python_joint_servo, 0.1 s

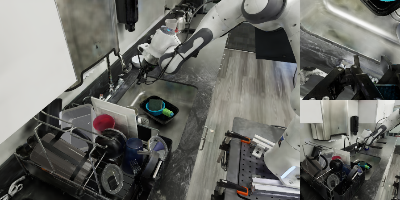R joints -51 51 31 -97 -40 165 -24, 724 -256 78, 46 -2 -89, -35 91 -21, 40. Camera 308 590 705, 29 -71 -63, -92 -38 0
arm.servo_j([-0.885, 0.892, 0.540, -1.693, -0.693, 2.874, -0.418])
arm.gripper.move(0.040)

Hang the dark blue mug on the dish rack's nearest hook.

arm.servo_j([-0.816, 0.806, 0.455, -1.809, -0.653, 2.889, -0.213])
